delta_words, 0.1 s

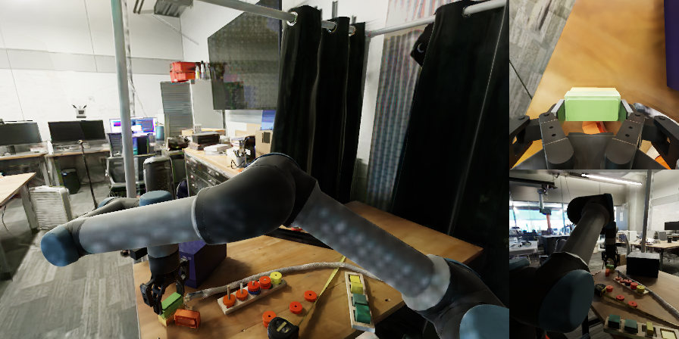R -241 502 562, 0 100 0, 55 0 84, 60. Camera 552, -1 25 97, 100 2 0

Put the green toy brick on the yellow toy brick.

R right 2 down 10 tipaway 0 close 40
